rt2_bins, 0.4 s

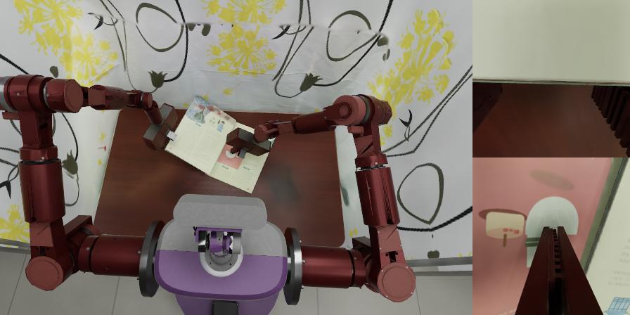R 468 -2 19, 4 53 -85, 7 85 53, 0. L 467 268 83, -1 -1 -100, -93 36 0, 60. Camera -33 -27 1157, 38 1 -92, 5 -100 1

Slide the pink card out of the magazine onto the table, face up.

0 128 128 128 128 128 128 255 131 134 112 128 128 128 88
